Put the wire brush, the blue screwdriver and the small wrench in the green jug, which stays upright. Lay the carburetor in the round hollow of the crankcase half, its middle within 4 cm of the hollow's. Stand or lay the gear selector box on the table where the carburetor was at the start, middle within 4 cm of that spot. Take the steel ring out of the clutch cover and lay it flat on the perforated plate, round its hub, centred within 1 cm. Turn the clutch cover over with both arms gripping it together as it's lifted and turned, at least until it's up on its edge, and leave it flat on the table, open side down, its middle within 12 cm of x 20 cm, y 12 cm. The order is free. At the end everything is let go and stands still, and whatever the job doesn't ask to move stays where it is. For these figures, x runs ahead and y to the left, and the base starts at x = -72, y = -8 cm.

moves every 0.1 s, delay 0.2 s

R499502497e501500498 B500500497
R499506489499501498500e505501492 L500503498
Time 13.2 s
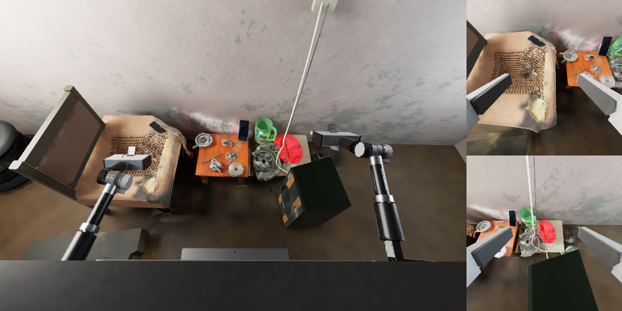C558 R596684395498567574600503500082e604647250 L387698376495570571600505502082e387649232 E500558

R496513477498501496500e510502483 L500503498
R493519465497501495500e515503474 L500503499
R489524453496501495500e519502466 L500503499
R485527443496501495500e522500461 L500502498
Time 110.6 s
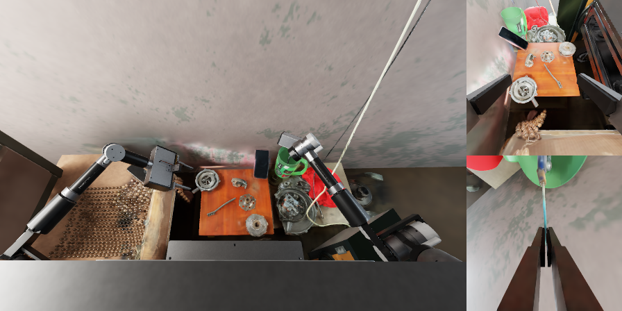C559 R579689391535564568411500546001e604645267 L458688340571571501501500400082e366639259 E500558

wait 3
R494504485e499505489
R481510459e495511469
R478512453e494512465
R487507475e497506481
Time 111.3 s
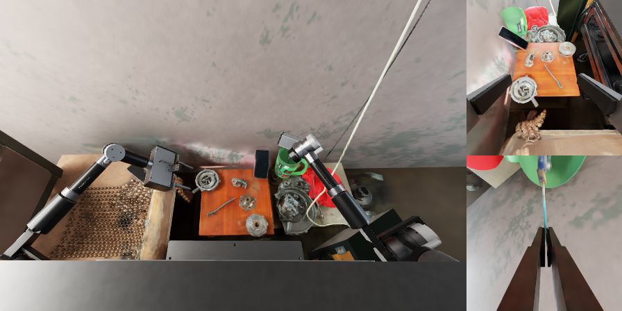C559 R577689385536564568411501546001e604646264 L458688340571571501501500400082e366639259 E500558

R497502494
hold
hold
hold
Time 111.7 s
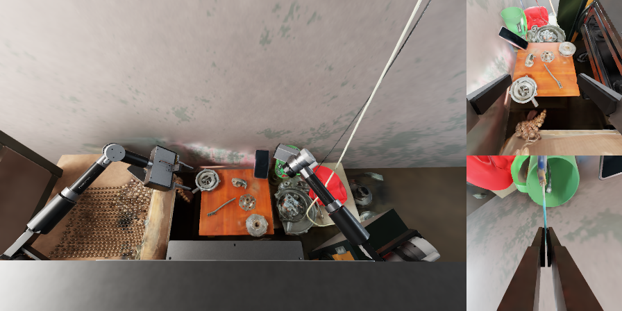C559 R574691378535564568411501545001e602648258 L458688340571571501501500400082e366639259 E500558

hold
R499507501e499500500
R500527504501501499499e495500500
R501548505e491500500
R500561501e488500500
R500565497e487500501
R499557493499499500499e489500501
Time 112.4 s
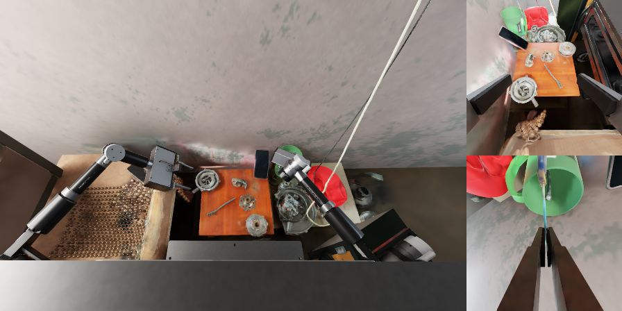C559 R574709380536563569412500547001e600648258 L458688340571571501501500400082e366639259 E500558

R499536494e493500500
R500500500500500500499
R500500500 B500500500
R501498499
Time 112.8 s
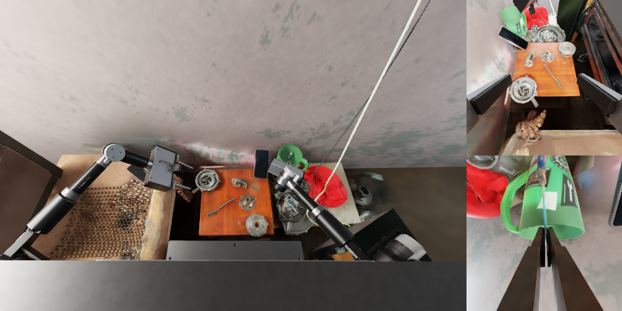C559 R572719377536563569411500546001e597648258 L458688340571571501501500400082e366639259 E500558

R500497499
hold
hold
hold
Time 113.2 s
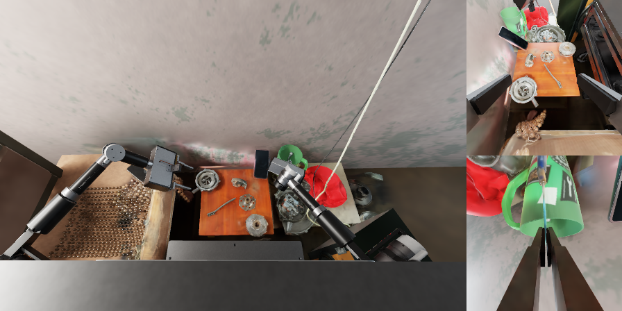C559 R572719378535563569411499546001e597648257 L458688340571571501501500400082e366639259 E500558

R499487499
R499474499
R499463499501499500499
R500457497
R502457502
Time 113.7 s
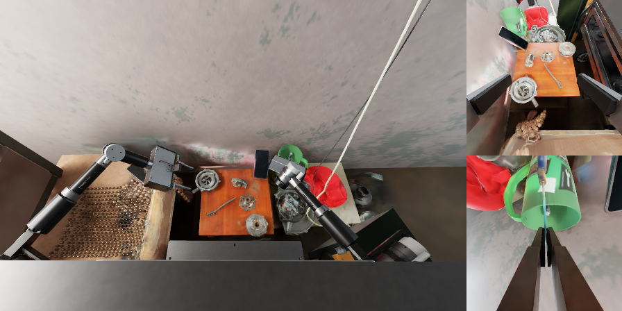C559 R572709377535563569411500546001e599648256 L458688340571571501501500400082e366639259 E500558

R503458508500499500499
R505474512
R506491513
R506498511
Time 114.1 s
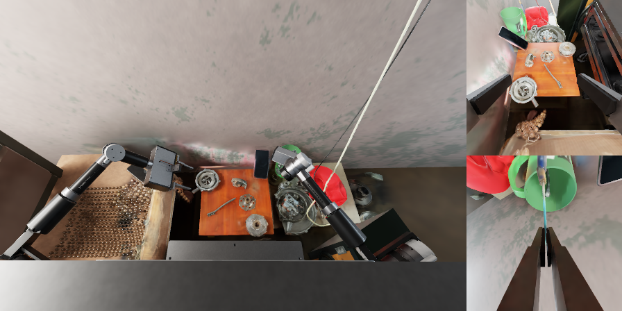C559 R572694379535563569411500545001e601648256 L458688340571571501501500400082e366639259 E500558

R504498510
R504497509
R504498508
R504498507
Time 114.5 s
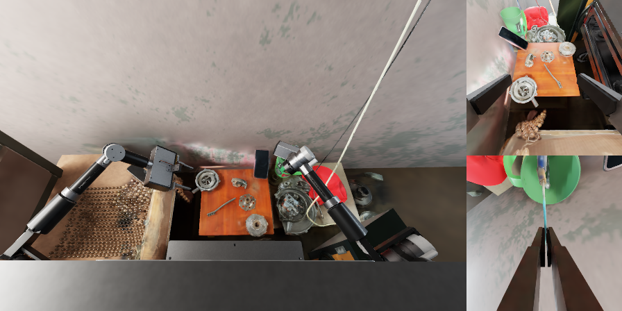C559 R575692383535563569411500545001e602647260 L458688340571571501501500400082e366639259 E500558

R503499507
R503499506
R503499505
R502499505
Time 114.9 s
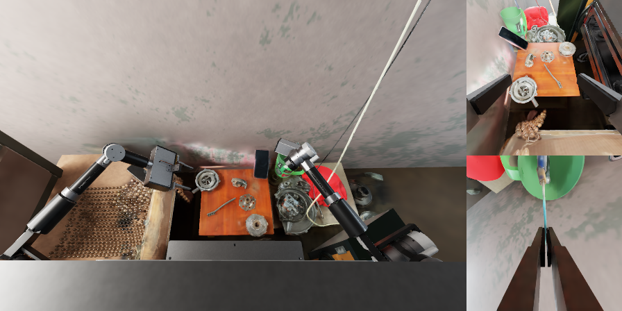C559 R576692386535563569411500545001e602646262 L458688340571571501501500400082e366639259 E500558

R502499505
R502499505
R502500504
R502500504
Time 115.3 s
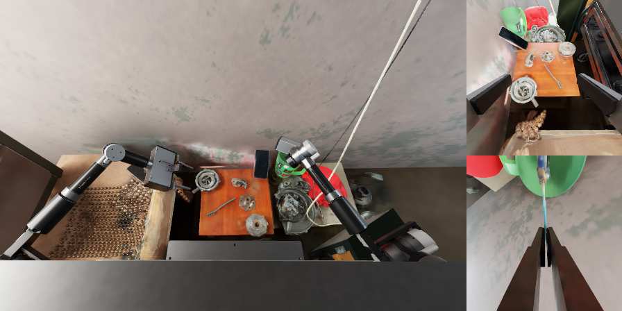C559 R577691388535563569411500545001e602646264 L458688340571571501501500400082e366639259 E500558

R502499504
R503499504
R502499505
R502500504
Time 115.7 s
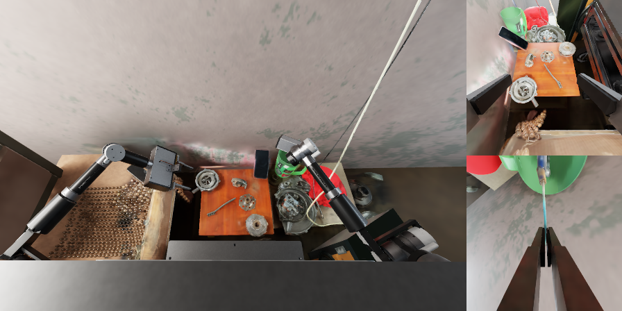C559 R578691390535563569411500545001e602646265 L458688340571571501501500400082e366639259 E500558

R502499504
R501499503
R501500502
hold
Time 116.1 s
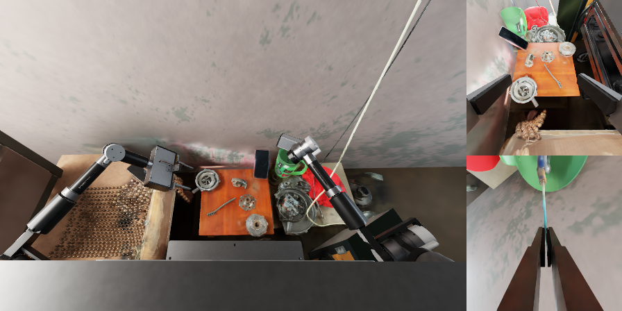C559 R578691391535563569411500545001e602645266 L458688340571571501501500400082e366639259 E500558

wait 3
R500507501e497500501
R500527504500501500499e493500502
R500549505e489499504
R500562502e486498505
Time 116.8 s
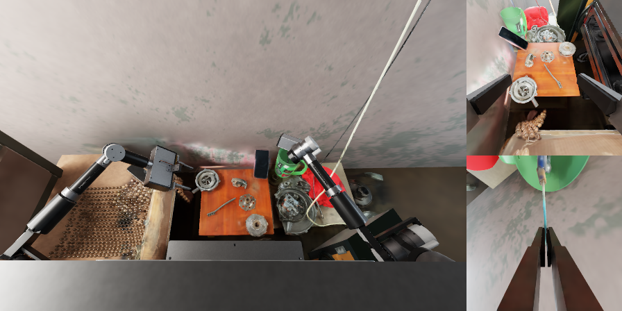C559 R580696393536563569411500546001e601645266 L458688340571571501501500400082e366639259 E500558

R500565497e485498505
R500557493e486498505
R500536493498499500499e491499503
R499514497e496500501
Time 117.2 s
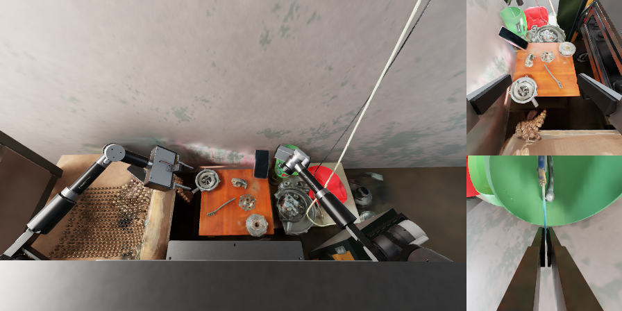C559 R580721392536563569411500546001e597644268 L458688340571571501501500400082e366639259 E500558

R500503500
hold
hold
hold
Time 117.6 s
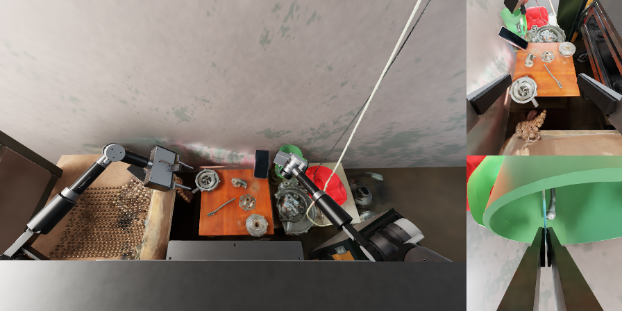C559 R580725391535564568411501545001e595644269 L458688340571571501501500400082e366639259 E500558

R497504501
R493509502
R491511502
R493508502
R496507501
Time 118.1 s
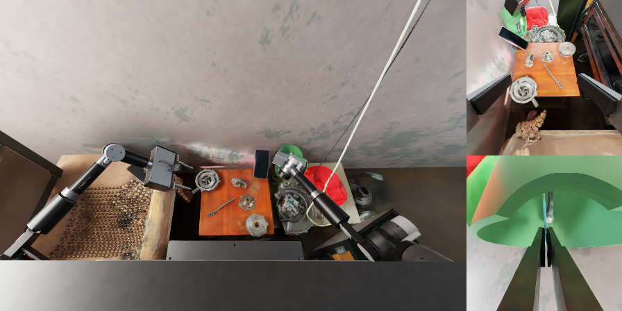C559 R578728392535564568411501546001e593643270 L458688340571571501501500400082e366639259 E500558

R499509500
R500506500500500500515
R500501500500500500515
R499500500500500500505
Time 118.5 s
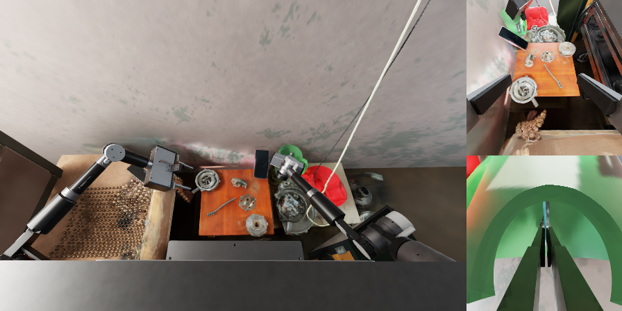C559 R577731392535564568411501546010e591642272 L458688340571571501501500400082e366639259 E500558

hold
hold
hold
R500487500
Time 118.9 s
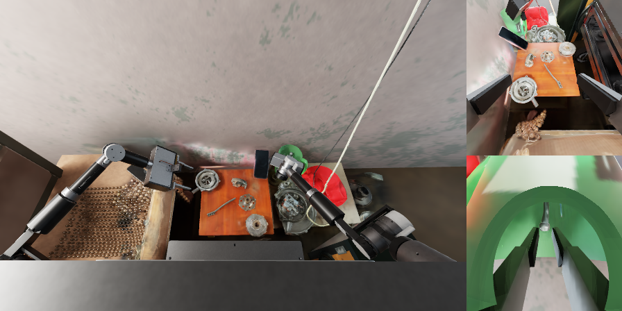C559 R577731392535564568411501545015e591642272 L458688340571571501501500400082e366639259 E500558

R500474500
R499463500
R501457499
R501455500501500500510
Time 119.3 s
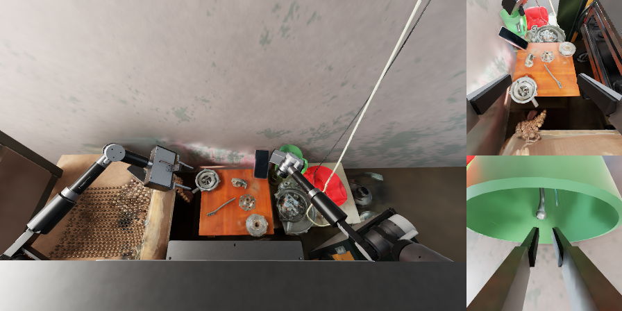C559 R576721392535564568411501545015e593644269 L458688340571571501501500400082e366639259 E500558

R500456501501500500510
R500464500
R500473501
R501487500
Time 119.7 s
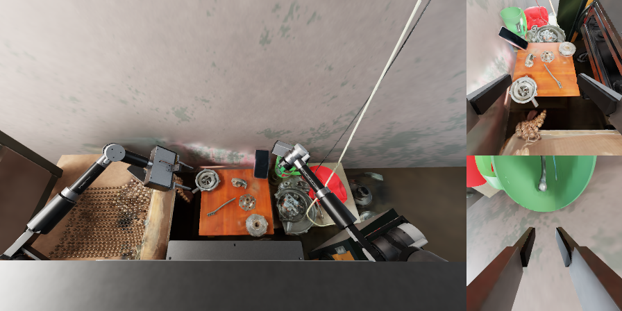C559 R575702393535563569411500545025e597645266 L458688340571571501501500400082e366639259 E500558

R500497500
hold
hold
hold
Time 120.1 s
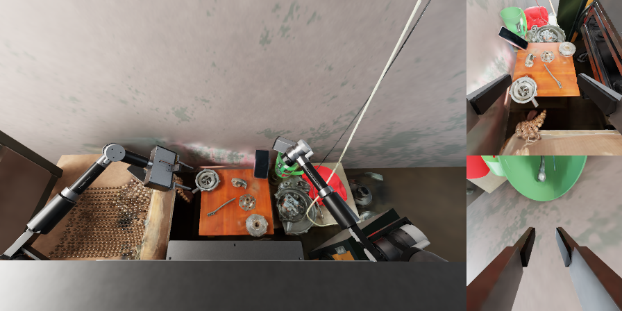C559 R576699393535563569411500545025e597645266 L458688340571571501501500400082e366639259 E500558

hold
R498503499499501501500e499500501
R492512496496502504500e496499504
R484524491493502508500e493498506
R474533486489504512500e489496509
R466540480486505514500e485494513
R458540476484506517500e483493514
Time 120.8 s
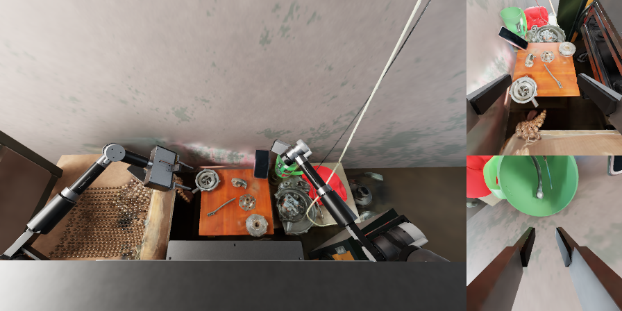C559 R570709388530574560413496549025e595644269 L458688340571571501501500400082e366639259 E500558

R451540469482508519500e481491515
R444536464481509519500e480490516
R439530460479509519500e479489517
R437522458479509520500e479488516
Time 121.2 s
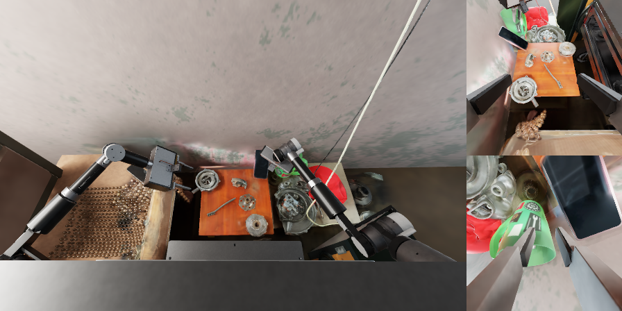C559 R553725377515591538421488560025e588641274 L458688340571571501501500400082e366639259 E500558

R437513457479510519500e479488515
R440505458479509517500e480487514
R441498462480509516500e480487514
R447494466482509514500e482488512
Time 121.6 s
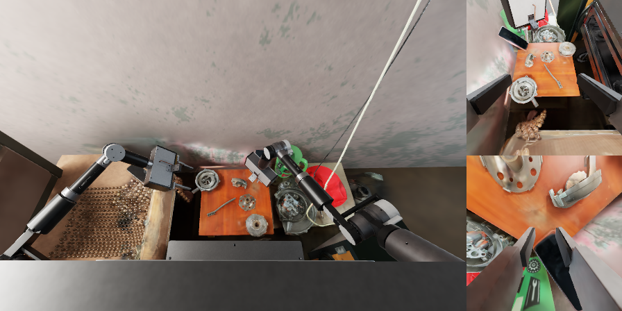C559 R526733358490599507434488574025e580636280 L458688340571571501501500400082e366639259 E500558

R456491472485507512500e486490508
R464489477487506509500e488492507
R474491484491505507500e491494505
R485494491495502504500e495497502
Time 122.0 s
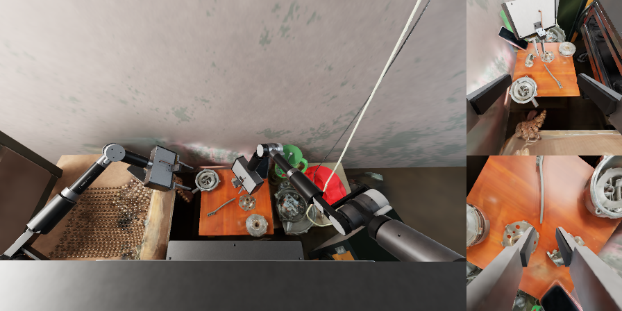C559 R505731344469594484446497584025e573631285 L458688340571571501501500400082e366639259 E500558

R495498496e498498502
hold
hold
hold
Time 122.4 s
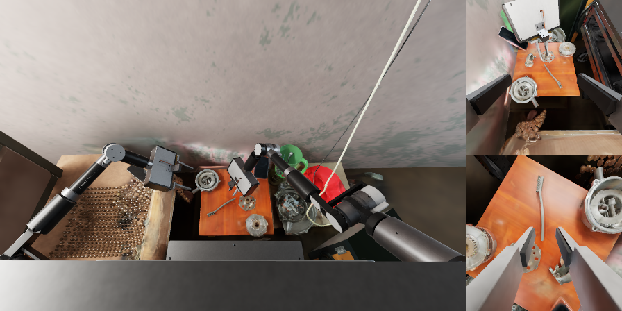C559 R499728340464591479448500586025e571630286 L458688340571571501501500400082e366639259 E500558

hold
R500506500
R501512499
R502514498
R502513498
R501512498
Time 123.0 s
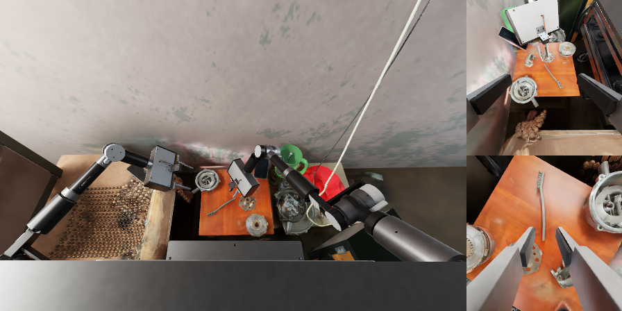C559 R500732340464591478448500586025e570629287 L458688340571571501501500400082e366639259 E500558

R500511499
R500510499500499500500
R501509499
R500508499
